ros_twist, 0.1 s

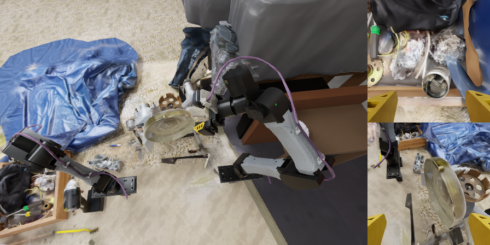R 131 -98 575, 18 79 -59, 98 -17 7, 83. L 160 706 210, -9 55 -83, 99 13 -3, 68. Camera -173 -31 1107, 47 -3 -88, -11 -99 -2

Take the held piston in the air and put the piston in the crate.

right_twist: {linear: {x: 0.000, y: 0.000, z: 0.000}, angular: {x: 0.00, y: 0.00, z: 0.00}}
right_gripper: {position: 0.084}
left_twist: {linear: {x: 0.003, y: 0.005, z: -0.009}, angular: {x: 0.00, y: 0.00, z: 0.00}}
left_gripper: {position: 0.068}
